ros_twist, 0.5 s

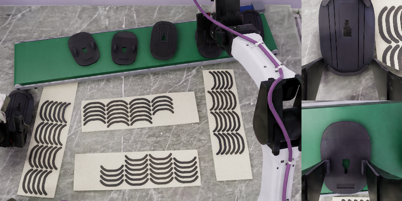R 572 -202 54, 67 7 -74, 12 -99 1, 64. L 272 383 25, 80 -13 -59, -17 -99 -1, 79. Camera 2 -5 863, 39 -1 -92, 3 -100 2

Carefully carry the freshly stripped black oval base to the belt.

right_twist: {linear: {x: -0.005, y: 0.005, z: 0.086}, angular: {x: 0.09, y: -0.12, z: 0.00}}
right_gripper: {position: 0.049}
left_twist: {linear: {x: 0.000, y: 0.000, z: 0.000}, angular: {x: 0.00, y: 0.00, z: 0.00}}
left_gripper: {position: 0.065}
